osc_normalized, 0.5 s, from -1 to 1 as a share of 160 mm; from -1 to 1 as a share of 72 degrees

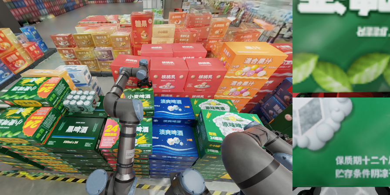R 149 -740 1062, 20 -3 -98, -16 -99 0, 87. L 780 -2 1077, -1 0 -100, 1 100 0, 87. Camera -120 -32 1865, 71 2 -71, -1 -100 -3

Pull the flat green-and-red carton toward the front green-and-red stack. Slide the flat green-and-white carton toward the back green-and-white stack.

[0.056, -0.029, 0.019, 0.003, -0.007, 0.008, -0.99, -0.060, -0.021, 0.019, -0.001, -0.005, -0.009, -0.99]
